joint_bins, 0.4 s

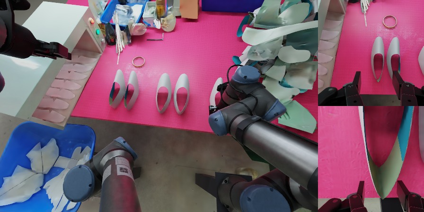R joints -61 -89 -136 -54 96 30, 336 -242 51, -19 1 -98, -4 -100 0, 48. L joints -45 -55 -110 -85 70 41, 379 370 428, 47 -1 -88, -1 -100 1, 48. Camera 88 0 764, 38 9 -92, 10 -99 -6

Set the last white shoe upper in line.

128 137 134 112 128 128 141 128 128 128 128 128 128 140
